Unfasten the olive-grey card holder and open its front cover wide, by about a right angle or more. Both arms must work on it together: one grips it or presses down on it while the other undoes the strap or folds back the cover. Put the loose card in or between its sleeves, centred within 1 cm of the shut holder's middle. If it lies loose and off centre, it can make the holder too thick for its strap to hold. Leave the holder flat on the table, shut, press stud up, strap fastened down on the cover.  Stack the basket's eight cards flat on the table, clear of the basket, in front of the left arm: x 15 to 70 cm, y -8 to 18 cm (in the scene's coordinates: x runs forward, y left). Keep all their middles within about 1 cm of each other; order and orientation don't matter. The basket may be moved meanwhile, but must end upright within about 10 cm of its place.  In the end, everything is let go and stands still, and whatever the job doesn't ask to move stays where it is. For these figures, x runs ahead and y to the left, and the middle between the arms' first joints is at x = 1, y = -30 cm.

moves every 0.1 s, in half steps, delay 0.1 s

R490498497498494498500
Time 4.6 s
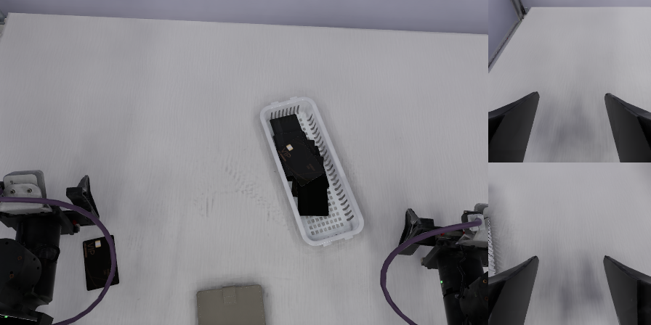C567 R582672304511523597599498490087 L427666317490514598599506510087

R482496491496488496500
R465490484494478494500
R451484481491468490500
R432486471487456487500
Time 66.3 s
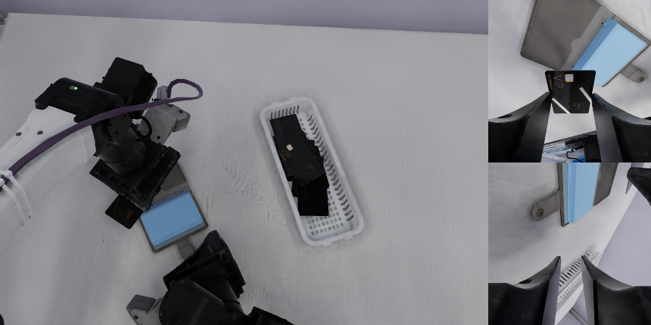C567 R490676292464565567469424557028 L459675313509599504582494443053

L531496514488546495500
L526500509488544495500
L522504503488544495500
L520502503490538495500
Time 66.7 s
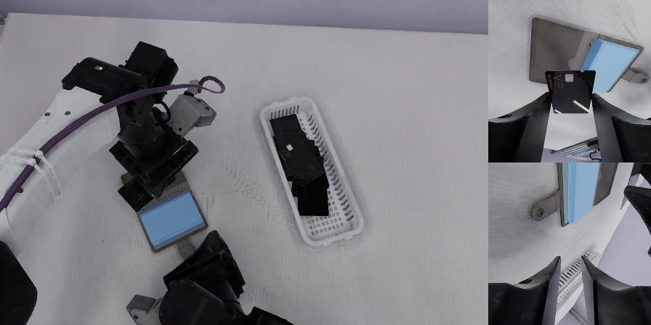C567 R490676292464565567469424557028 L464675318511599500568493427053

L518512499490534495500
L514516493490528497500
L512516491492524496500
L512518493492520494500
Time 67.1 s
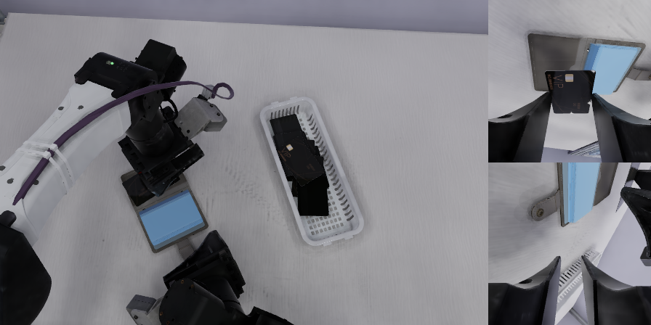C567 R490676292464565567469424557028 L465677320511599498557492418053

L512516493494518494500
L510520491492518494500
L507526490492518496500
L507526488492514496500
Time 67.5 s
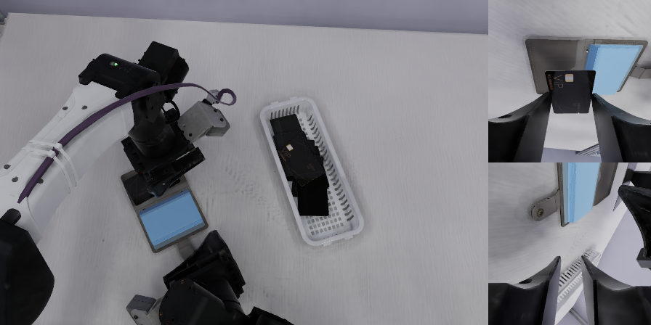C567 R490676292464565567469424557028 L465678320511599497552491415053

L509522487492512496500
L509516489492508496500
L510512491492506494500
L510512491492506494500
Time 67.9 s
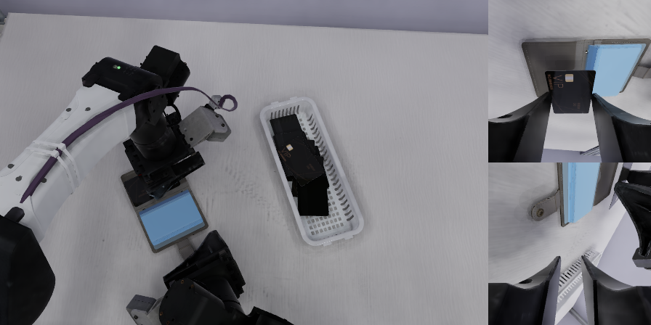C567 R490676292464565567469424557028 L465679320511599496549491413053

L510510491492506494500
L508508494494504496500
L506502494
L504496498
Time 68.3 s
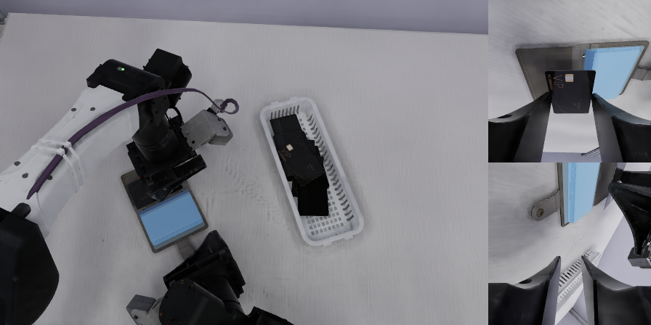C567 R490676292464565567469424557028 L466681319512599493547488413053

L504494500
L502494502
L500494502
L500494500
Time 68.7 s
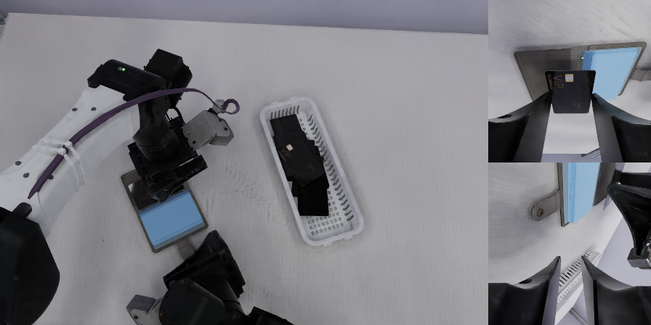C567 R490676292464565567469424557028 L467681319513599492546487412053

hold
L498498498
hold
hold
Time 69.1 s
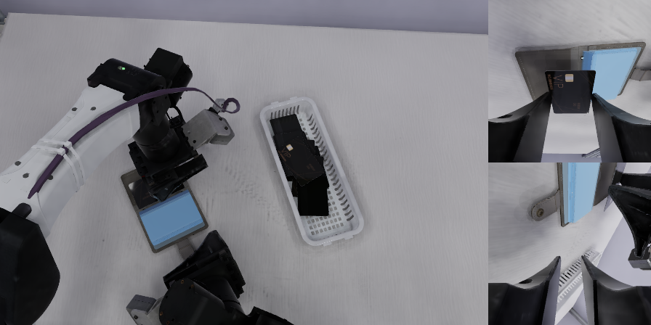C567 R490676292464565567469424557028 L467681319513599492546487412053

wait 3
R484504501
R470508500
R442516501
R426522498500504500500
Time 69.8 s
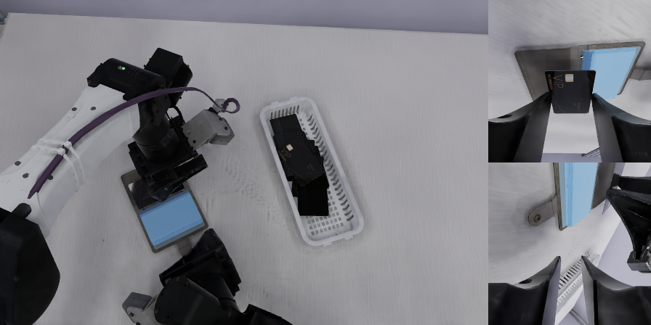C567 R487676293464565567469424557028 L467681319513599492546487412053

R420526494
R432524494500506496500
R452522497500506494500
R478514499502506494500
